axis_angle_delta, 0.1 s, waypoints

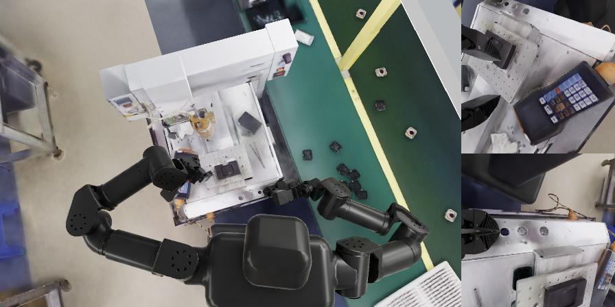R 243 -46 -36, -1 60 -80, 93 29 20, 0. L 320 221 79, 25 -23 -94, 68 74 0, 56. Camera 139 101 1267, 20 1 -98, 3 -100 -1

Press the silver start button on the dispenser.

right position: 0.0 0.0 0.2; rotation: 0.14 -0.92 -0.37 0.5
left position: 0.0 0.0 0.0; rotation: -0.49 0.52 -0.70 0.6; gripper: 5.6
